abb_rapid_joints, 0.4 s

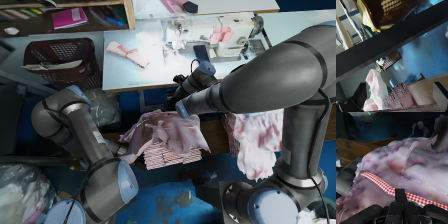R joints -62 -130 -118 -19 127 19, 455 -18 -32, -25 55 -80, 7 -81 -58, 1. L joints -56 -190 -102 -228 -58 104, 178 76 -206, -35 -89 -29, 50 8 -86, 87. Camera 95 22 792, 38 -4 -92, -4 -100 3
T_ROB_R: MoveAbsJ [-62.4,-130.1,-117.9,-19.3,127.0,19.5], vmax, fine, tool0;
T_ROB_R: g_MoveTo 0.5;
T_ROB_L: MoveAbsJ [-55.9,-189.7,-102.3,-227.9,-57.7,104.1], vmax, fine, tool0;
T_ROB_L: g_MoveTo 87.2;

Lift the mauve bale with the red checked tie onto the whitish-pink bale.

T_ROB_R: MoveAbsJ [-62.2,-129.3,-119.0,-18.8,127.0,19.8], vmax, fine, tool0;
T_ROB_R: g_MoveTo 0.0;
T_ROB_L: MoveAbsJ [-56.1,-189.8,-102.4,-227.7,-57.6,103.9], vmax, fine, tool0;
T_ROB_L: g_MoveTo 87.4;
